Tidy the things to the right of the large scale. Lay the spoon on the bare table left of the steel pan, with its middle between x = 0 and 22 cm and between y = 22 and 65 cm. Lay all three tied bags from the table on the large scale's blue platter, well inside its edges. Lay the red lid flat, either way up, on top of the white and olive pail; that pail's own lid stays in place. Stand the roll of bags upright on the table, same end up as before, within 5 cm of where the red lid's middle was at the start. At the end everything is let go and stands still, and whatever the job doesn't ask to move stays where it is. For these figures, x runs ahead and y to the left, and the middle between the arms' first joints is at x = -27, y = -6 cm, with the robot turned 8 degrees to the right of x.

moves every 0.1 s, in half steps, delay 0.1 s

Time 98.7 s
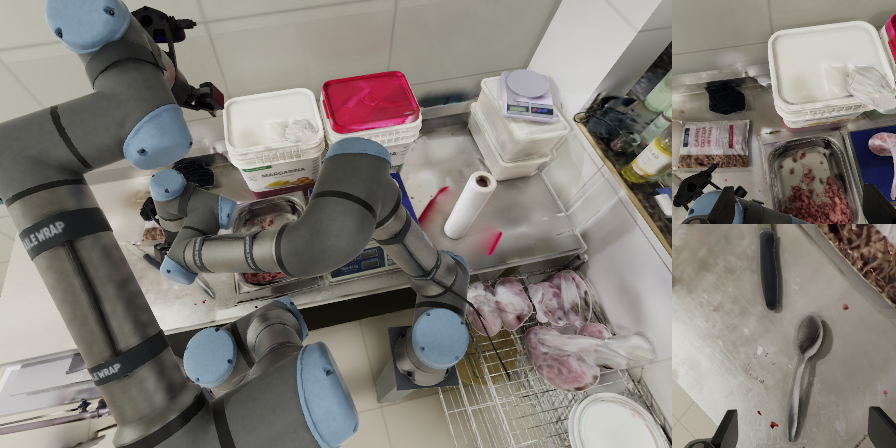C560 R388743362477597492557520580088 L432627380495588547600501509088

hold
hold
hold
hold
hold
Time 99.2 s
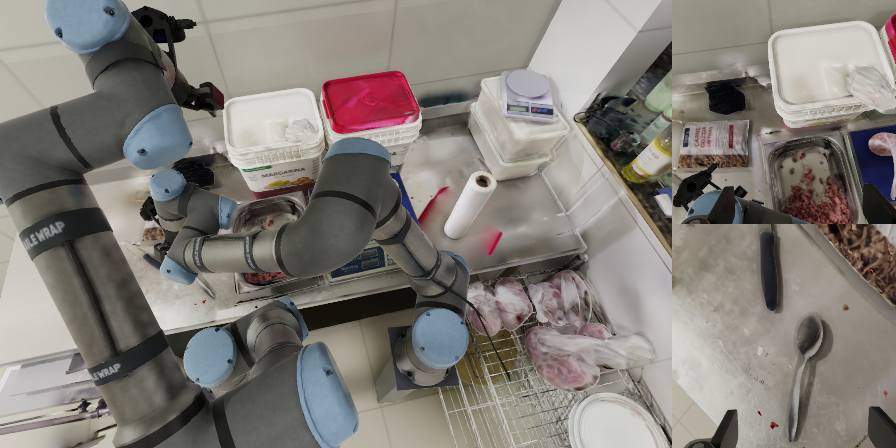C560 R388743362477597492557520580088 L432627380495588547600501509088

hold
hold
hold
hold
hold
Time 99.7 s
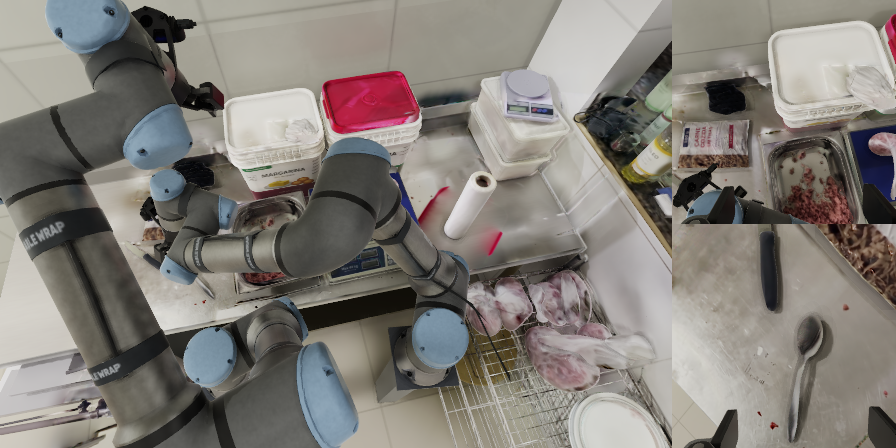C560 R388743362477597492557520580088 L432627380495588547600501509088

done
